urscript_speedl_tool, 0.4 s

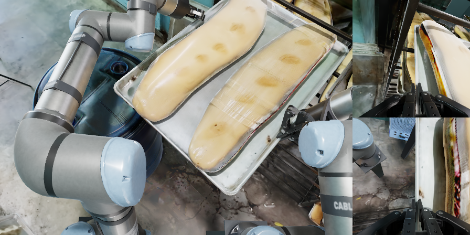R 295 628 233, -39 92 1, -70 -30 65, 8. L 90 630 670, 64 67 37, 70 -31 -64, 8. Camera 1005, 1 91 42, 100 -1 0

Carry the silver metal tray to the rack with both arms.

speedl(in_tool([-0.168, -0.004, -0.030, 0.01, 0.00, -0.02]), a=5) # right
rq_move(255) # right
speedl(in_tool([0.108, -0.008, 0.125, 0.01, 0.00, -0.01]), a=5) # left
rq_move(255) # left
